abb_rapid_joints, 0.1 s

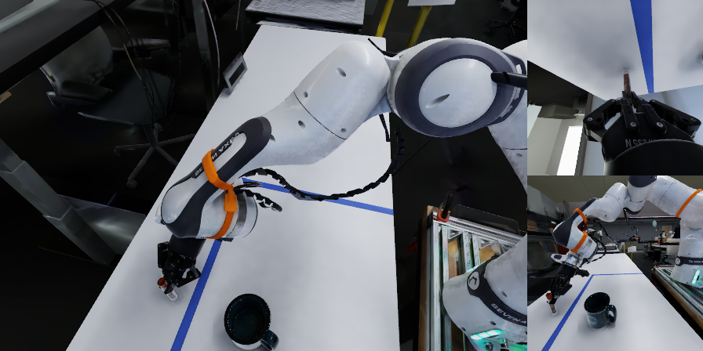R joints -18 52 33 -102 44 159 -110, 680 212 81, 22 64 -74, -94 33 1, 17. Camera 381 341 774, 23 -59 -77, -93 -36 0
MoveAbsJ [-18.2,51.6,32.6,-101.9,43.6,159.0,-110.3], vmax, fine, tool0;
g_MoveTo 17.0;

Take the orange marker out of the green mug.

MoveAbsJ [-17.9,52.3,32.4,-101.2,43.3,159.2,-110.6], vmax, fine, tool0;
g_MoveTo 0.2;
